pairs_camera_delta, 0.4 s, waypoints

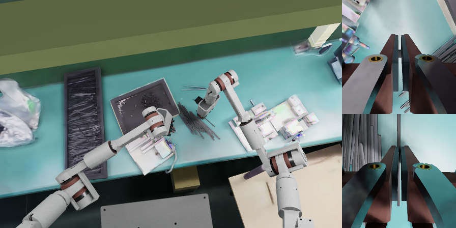R 139 6 1393, -2 30 95, 68 -70 23, 2. L 3 65 1345, 23 22 95, 23 -96 17, 3. Camera 1342, 1 -30 -95

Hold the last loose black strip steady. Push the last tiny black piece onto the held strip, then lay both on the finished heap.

R: position x=+4 y=-3 z=+1 rotation rx=+0.0 ry=+0.4 rz=+0.1 grip=-1 | L: position x=+0 y=+0 z=+0 rotation rx=-0.2 ry=-0.3 rz=+0.1 grip=-1
